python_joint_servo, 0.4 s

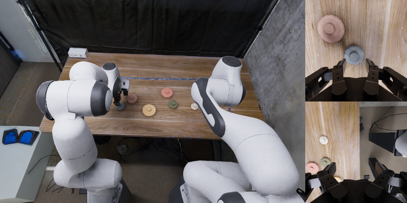R joints -1 -42 -1 -153 1 112 44, 326 -257 316, 0 3 -100, -100 3 0, 85. L joints -1 15 -2 -136 -1 151 43, 507 226 81, 0 -2 -100, -100 -1 0, 43. Camera -157 15 1114, 54 -1 -84, 2 -100 2
right.servo_j([-0.020, -0.727, -0.018, -2.676, 0.017, 1.948, 0.776])
right.gripper.move(0.085)
left.servo_j([-0.013, 0.256, -0.030, -2.376, -0.009, 2.634, 0.742])
left.gripper.move(0.043)

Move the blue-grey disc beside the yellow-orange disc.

left.servo_j([-0.021, 0.286, -0.026, -2.358, 0.018, 2.644, 0.710])
